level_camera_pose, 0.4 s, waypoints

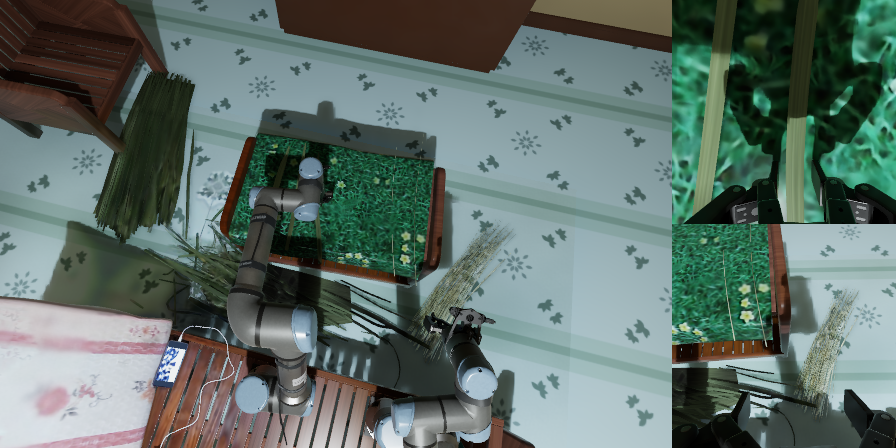R 329 1071 56, 10 89 45, 97 1 -24, 88. L -79 1299 512, 0 100 0, 100 0 7, 35. Camera 1696, 0 95 31, 100 0 0
R582768264510589545597501476088 L480825378500600500600500507035

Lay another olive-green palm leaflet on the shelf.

L480825378500600500600500505032
